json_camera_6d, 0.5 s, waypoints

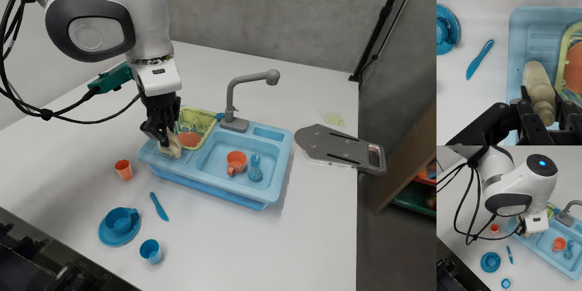R -126 -17 557, -1 72 70, 35 -65 67, 26. Camera 545, 0 -71 -70
{"arm": {"position": [-0.126, -0.017, 0.557], "rotation": [-0.937, -0.247, 0.245, 0.348, -0.652, 0.674], "gripper": 0.026}}

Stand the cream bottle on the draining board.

{"arm": {"position": [-0.119, -0.021, 0.565], "rotation": [-0.929, -0.258, 0.266, 0.370, -0.651, 0.663], "gripper": 0.054}}
